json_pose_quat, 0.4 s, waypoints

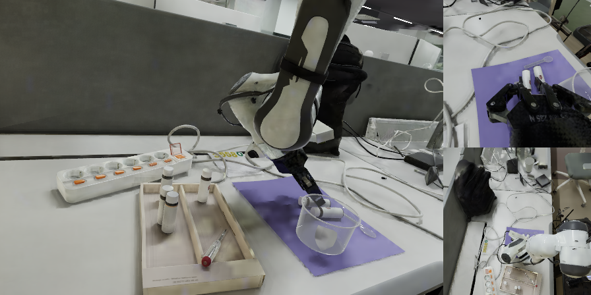R 477 -206 33, -27 -67 -69, -93 37 1, 39. Camera 78 330 350, 80 -48 -36, -45 -88 18
{"arm": {"position": [0.477, -0.206, 0.033], "rotation": [0.329, 0.519, -0.758, 0.219], "gripper": 0.039}}

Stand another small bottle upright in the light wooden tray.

{"arm": {"position": [0.481, -0.204, 0.020], "rotation": [0.319, 0.522, -0.760, 0.218], "gripper": 0.038}}
